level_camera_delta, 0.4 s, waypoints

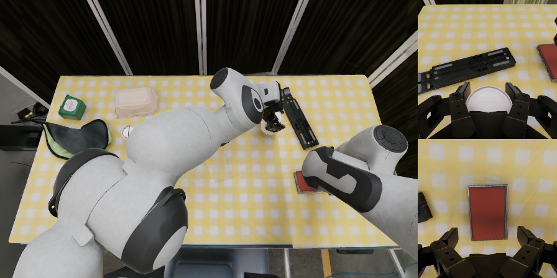R 373 778 181, 0 100 -1, 7 -1 -100, 85. L 252 754 381, 70 71 -2, -2 0 -100, 51. Camera 867, -1 93 37, 100 1 0

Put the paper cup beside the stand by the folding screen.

R500500500500500500501 L383501435500500499499
